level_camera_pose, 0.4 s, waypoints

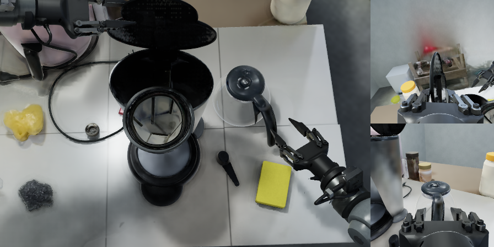R 227 1090 393, -48 38 79, 85 0 52, 53. L -102 786 504, 91 37 19, 9 28 -96, 33. Camera 1244, 0 94 35, 100 0 0
R557773348452538579585500552053 L474697376591537519509528404033

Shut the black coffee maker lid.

R557772348452538579585500552054 L475701360590539519496551414032
